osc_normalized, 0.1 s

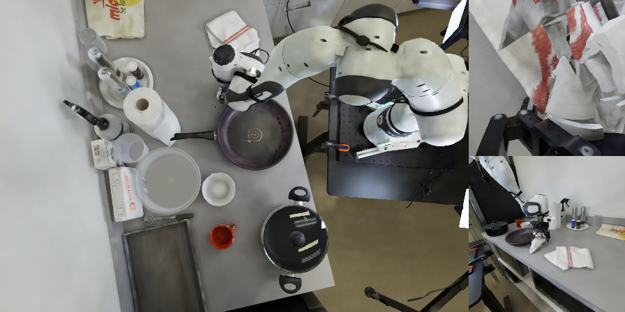R 611 -127 14, -3 -3 -100, 26 96 -3, 88. Camera 554 298 1185, 1 -13 -99, -100 -8 0

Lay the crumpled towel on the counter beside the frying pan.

[0.000, 0.002, 0.001, 0.000, 0.000, 0.000, -0.99]
